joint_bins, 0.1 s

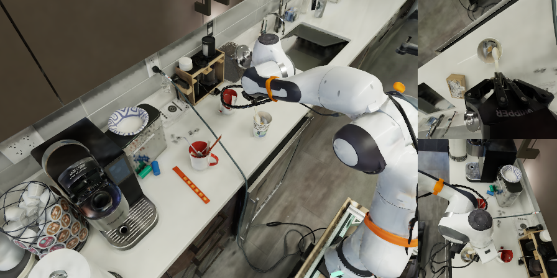R joints 8 17 -29 -101 4 126 3, 637 -227 185, 11 -14 -98, 43 90 -8, 10. Camera 187 525 999, 43 -44 -79, -72 -69 -1

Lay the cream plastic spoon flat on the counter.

128 126 128 138 128 116 125 0
